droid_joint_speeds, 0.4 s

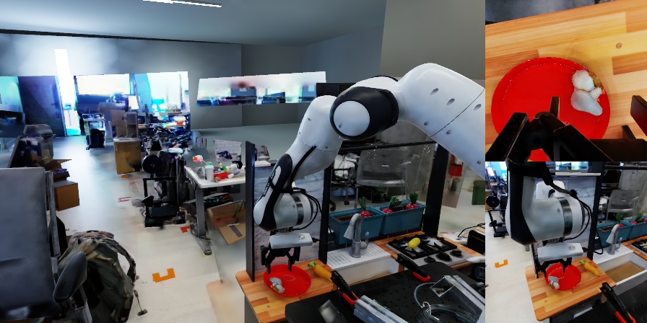R joints 40 53 -16 -107 32 155 8, 544 225 70, -1 1 -100, 13 99 1, 74. Camera -240 619 691, 92 -30 -24, -31 -95 0

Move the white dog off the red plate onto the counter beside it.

[0.02, 0.01, -0.02, 0.01, 0.03, -0.01, -0.01, 0.15]
